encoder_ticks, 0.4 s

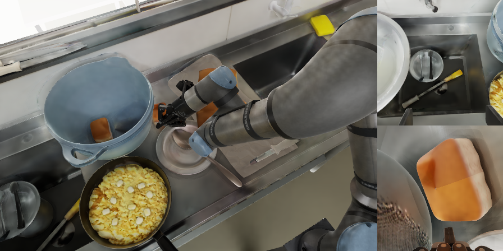R joints -70 -127 -114 3 124 63, 608 -117 44, 23 67 -70, -45 -56 -69, 1. L joints -45 -54 -110 -85 70 41, 379 407 432, 47 -1 -88, -1 -100 1, 88. Camera 152 5 798, 46 -24 -86, -47 -88 0
1250,606,752,2084,3457,2760,1,1533,1432,796,1077,2846,2513,88

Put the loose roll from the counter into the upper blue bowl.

1253,599,755,2092,3454,2766,0,1533,1432,796,1077,2846,2513,88
